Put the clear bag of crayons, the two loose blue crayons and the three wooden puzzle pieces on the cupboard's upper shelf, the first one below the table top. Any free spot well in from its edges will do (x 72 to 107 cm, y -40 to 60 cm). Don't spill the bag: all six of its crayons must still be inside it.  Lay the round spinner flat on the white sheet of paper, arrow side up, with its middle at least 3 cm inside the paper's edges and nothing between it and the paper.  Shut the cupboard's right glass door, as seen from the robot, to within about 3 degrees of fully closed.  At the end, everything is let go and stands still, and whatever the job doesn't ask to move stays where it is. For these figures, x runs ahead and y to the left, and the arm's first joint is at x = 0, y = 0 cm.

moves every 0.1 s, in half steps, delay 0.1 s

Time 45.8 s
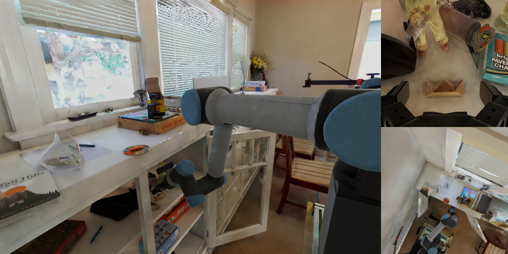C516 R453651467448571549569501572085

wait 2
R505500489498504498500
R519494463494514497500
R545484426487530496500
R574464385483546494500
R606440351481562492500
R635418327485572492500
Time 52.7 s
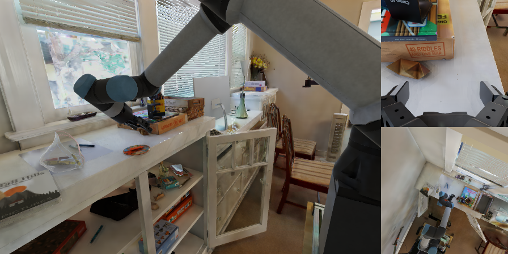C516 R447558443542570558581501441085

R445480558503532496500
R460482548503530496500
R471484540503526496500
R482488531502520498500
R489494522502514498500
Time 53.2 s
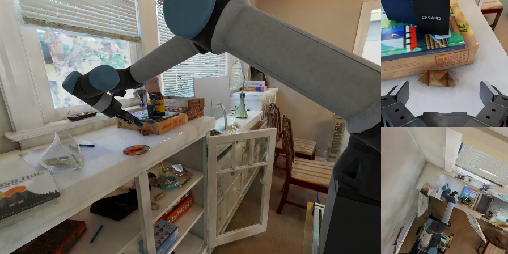C516 R438554451552568552571501429085

R496500515500510498500
R499504510500506498500
R501508506
R501510506
R503510504
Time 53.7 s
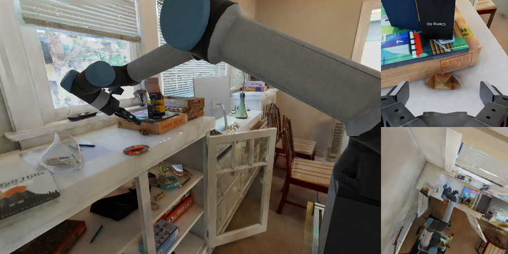C516 R437552453555567550567501426085

R503510504
R503506504
R502504502
hold
hold
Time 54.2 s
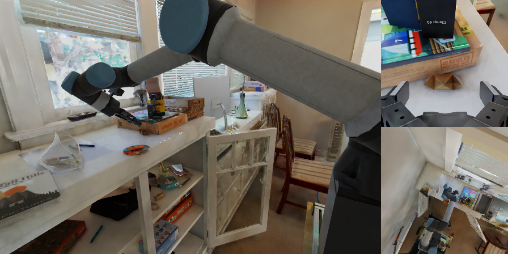C516 R437553453555567550567500425085

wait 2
R504508503500492502500
R511516509498486502500
R516522514499480504500
R519522520497482504500
R519524522497486504500
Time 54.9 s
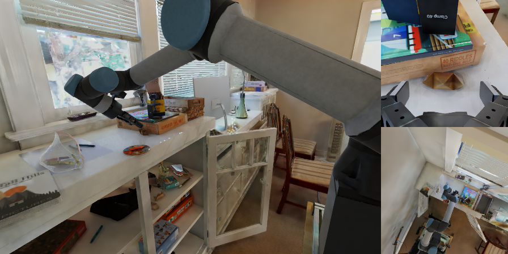C516 R438556454553568551570500429085

R519524522497490504500
R519524522497494504500
R519526524497496506500
R517522522497498506500
R515518520
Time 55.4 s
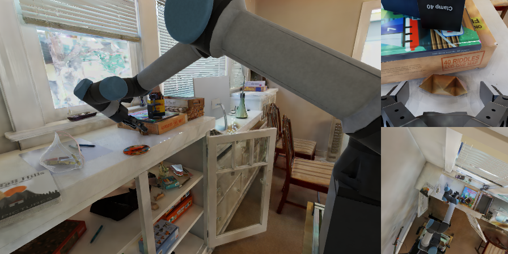C516 R441562457549570552574499432085

R513516519
R510508513
R505500509
R503496506
R500494502
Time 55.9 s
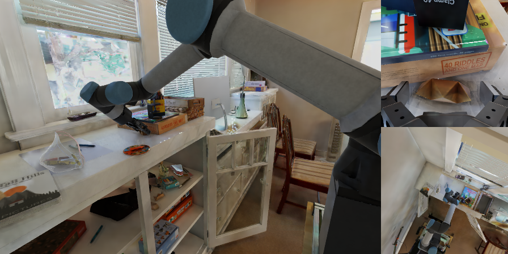C516 R443565459548571552574500433085

R500492502502500500460
R498492500502500500460
R498492500502500500460
R498492500
R498492500500500500460
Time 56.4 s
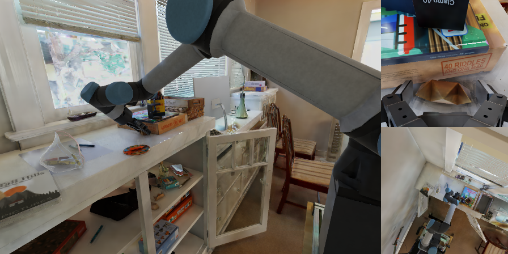C516 R444565460548571552574500432069

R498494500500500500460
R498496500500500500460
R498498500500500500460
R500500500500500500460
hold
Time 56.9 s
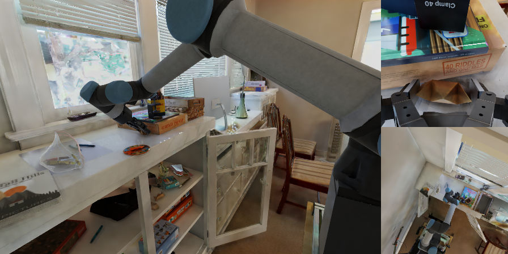C516 R443565460548571552574500432060

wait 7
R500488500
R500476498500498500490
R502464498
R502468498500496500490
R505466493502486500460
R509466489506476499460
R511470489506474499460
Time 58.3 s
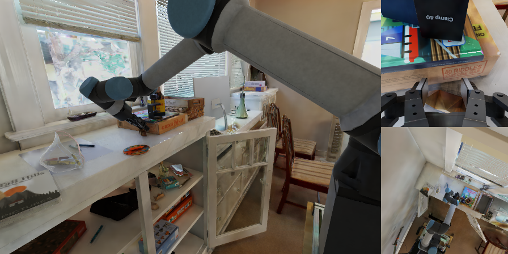C516 R444560459546571554575501434034

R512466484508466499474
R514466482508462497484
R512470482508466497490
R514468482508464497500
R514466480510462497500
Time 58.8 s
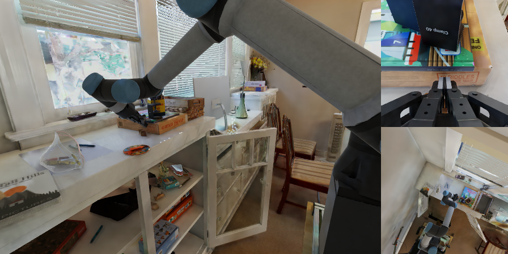C516 R446556457537568563585502448001

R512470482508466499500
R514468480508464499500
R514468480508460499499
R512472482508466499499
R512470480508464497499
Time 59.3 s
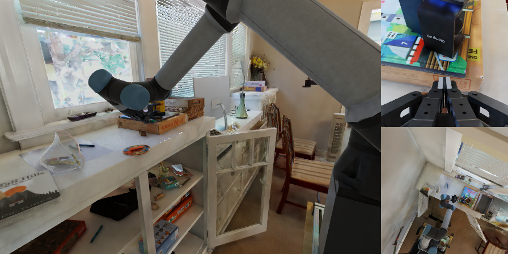C516 R448551455525565572594503465001

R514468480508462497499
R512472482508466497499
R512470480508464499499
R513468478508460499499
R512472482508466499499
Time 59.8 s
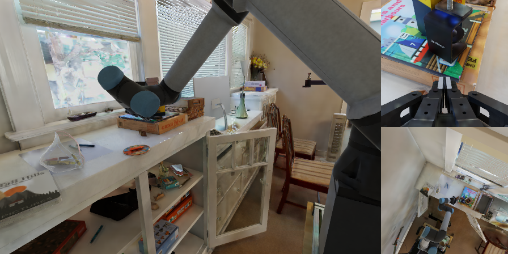C516 R449547452511562578599503483001

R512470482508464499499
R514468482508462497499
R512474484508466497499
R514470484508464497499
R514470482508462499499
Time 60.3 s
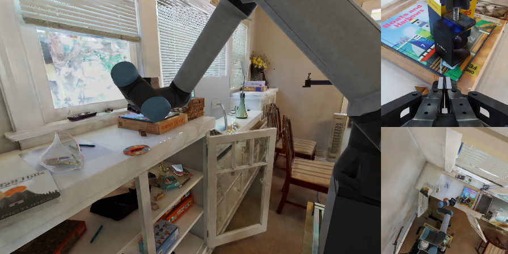C516 R451542449496559581600503502001

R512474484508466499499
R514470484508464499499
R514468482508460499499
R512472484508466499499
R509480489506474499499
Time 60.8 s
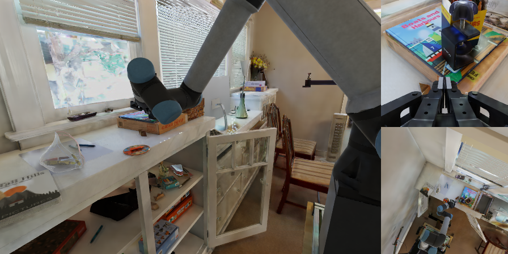C516 R453538446481555581598502522001

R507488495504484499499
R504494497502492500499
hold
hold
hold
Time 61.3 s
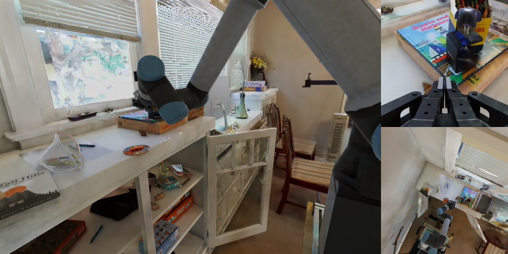C516 R454536445474554580595501530001

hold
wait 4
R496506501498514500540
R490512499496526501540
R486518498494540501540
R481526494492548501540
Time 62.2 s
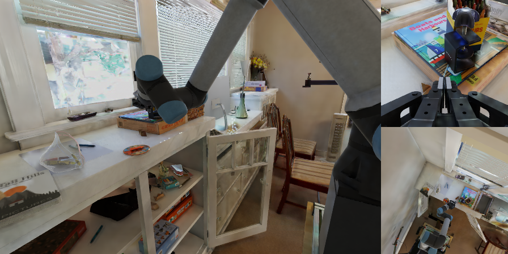C516 R454536446478554581597501526005

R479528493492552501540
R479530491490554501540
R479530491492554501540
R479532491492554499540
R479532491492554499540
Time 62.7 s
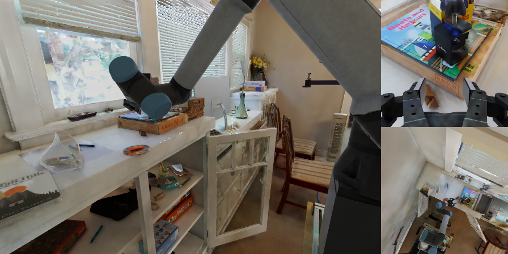C516 R451539445499558581600503499051

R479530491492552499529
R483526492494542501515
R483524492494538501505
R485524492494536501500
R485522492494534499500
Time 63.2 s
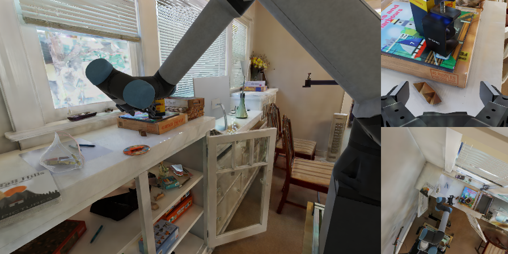C516 R448542444519561577596503474085

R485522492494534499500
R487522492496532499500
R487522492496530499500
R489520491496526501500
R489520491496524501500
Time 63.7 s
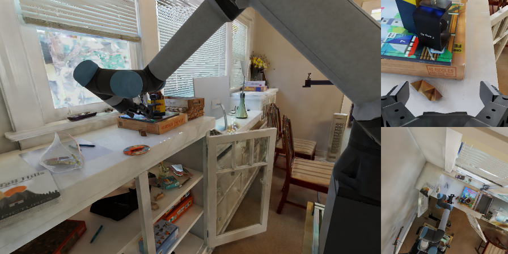C516 R447544444531564570590503457085

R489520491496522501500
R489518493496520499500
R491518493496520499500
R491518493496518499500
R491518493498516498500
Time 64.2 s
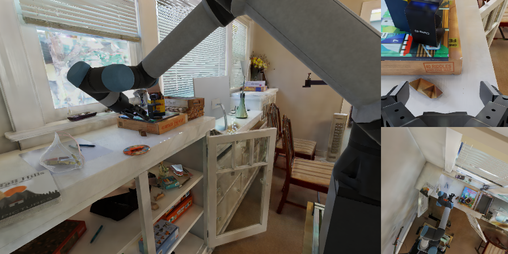C516 R445546443539565565585502447085

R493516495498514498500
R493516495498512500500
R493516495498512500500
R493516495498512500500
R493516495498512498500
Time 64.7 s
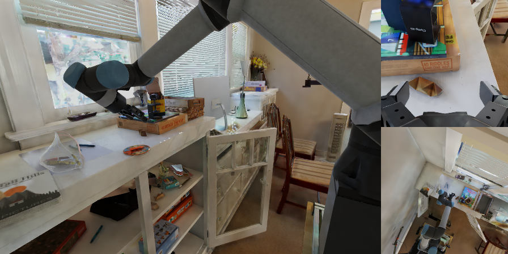C516 R444547443544566561580502441085

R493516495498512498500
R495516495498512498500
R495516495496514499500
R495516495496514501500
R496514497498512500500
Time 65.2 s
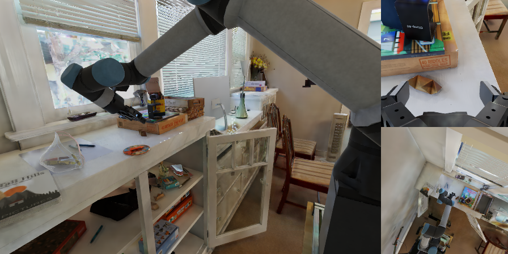C516 R443548442547566558576501436085

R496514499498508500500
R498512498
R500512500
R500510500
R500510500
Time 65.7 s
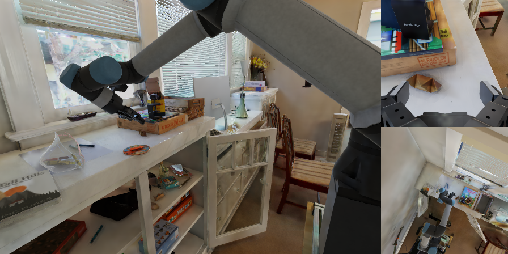C516 R443548442549567555574501433085

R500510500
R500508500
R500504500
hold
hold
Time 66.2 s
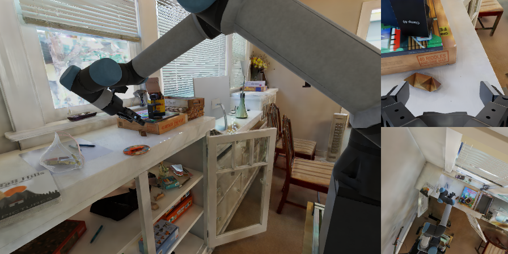C516 R443550442550567555574501432085

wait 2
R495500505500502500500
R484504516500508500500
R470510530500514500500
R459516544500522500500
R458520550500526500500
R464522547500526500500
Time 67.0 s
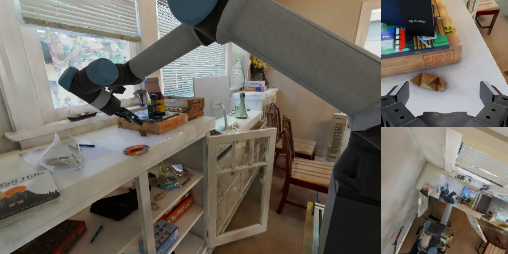C516 R440550445553567552570501429085

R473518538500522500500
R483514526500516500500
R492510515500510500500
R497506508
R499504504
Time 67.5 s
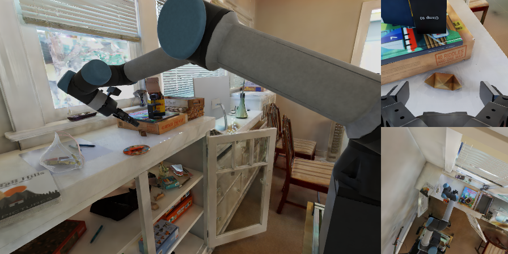C516 R436553450558567547562501422085

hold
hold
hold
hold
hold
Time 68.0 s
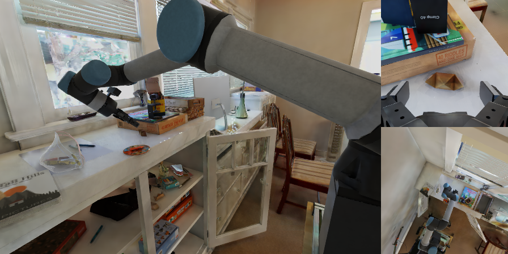C516 R436553451558567546562501421085

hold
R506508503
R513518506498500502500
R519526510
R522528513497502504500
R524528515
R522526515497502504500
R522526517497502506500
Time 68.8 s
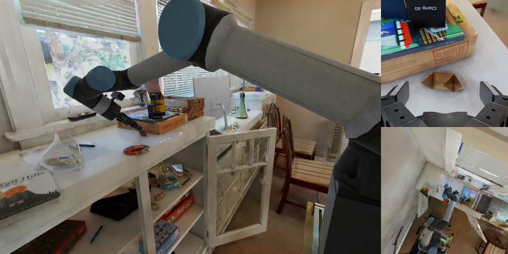C516 R439559452558568545561500421085

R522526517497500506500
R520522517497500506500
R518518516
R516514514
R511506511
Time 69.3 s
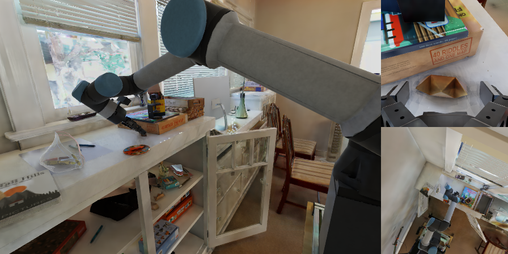C516 R442564455557570543561500420085

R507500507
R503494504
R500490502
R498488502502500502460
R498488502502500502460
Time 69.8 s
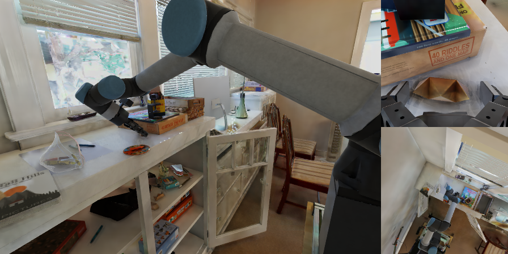C516 R443566455556571543561500420085

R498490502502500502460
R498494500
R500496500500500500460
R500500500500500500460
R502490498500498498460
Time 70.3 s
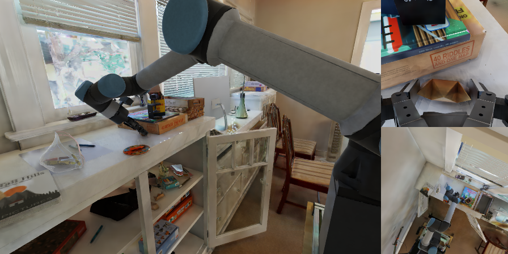C516 R443564456556571543561501421060

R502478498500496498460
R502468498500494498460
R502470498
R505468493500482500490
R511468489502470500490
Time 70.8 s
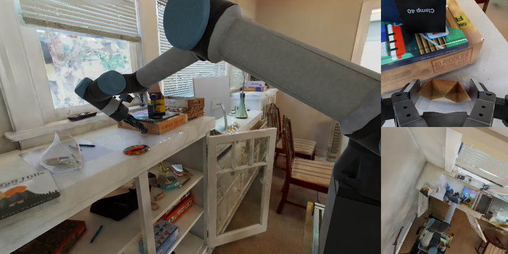C516 R443561456555571544562501422060

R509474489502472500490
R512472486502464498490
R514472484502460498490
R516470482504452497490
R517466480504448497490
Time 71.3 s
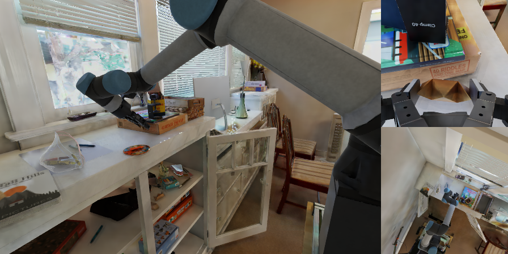C516 R445556455548570553574501432060

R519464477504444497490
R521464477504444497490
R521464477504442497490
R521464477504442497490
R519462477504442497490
